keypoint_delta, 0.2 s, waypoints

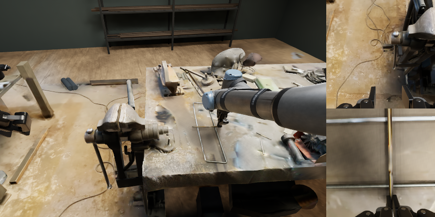R 312 689 718, 0 100 0, -1 0 100, 5. L -366 324 317, -9 87 48, 99 3 14, 40. Camera 712, 0 62 78, 100 0 0

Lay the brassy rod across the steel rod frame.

R500500500501500460499500540 L500500500504500501495500500
